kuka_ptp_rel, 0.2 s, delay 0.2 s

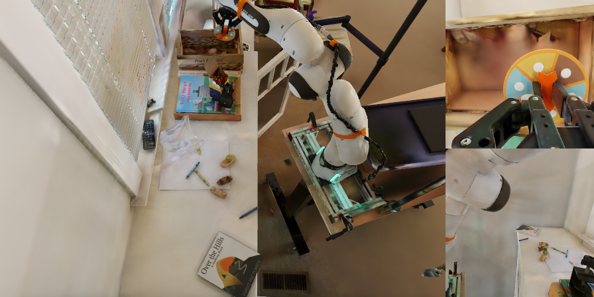R joints -28 31 -53 -66 32 93 -145, 338 -619 186, 13 -9 -99, -93 34 -15, 19. Camera 657 392 1080, -13 -44 -89, -96 29 0

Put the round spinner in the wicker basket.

PTP_REL {A1 -0.37, A2 -0.05, A3 0.34, A4 0.08, A5 0.07, A6 -0.08, A7 0.22}
GRIP(0.4)
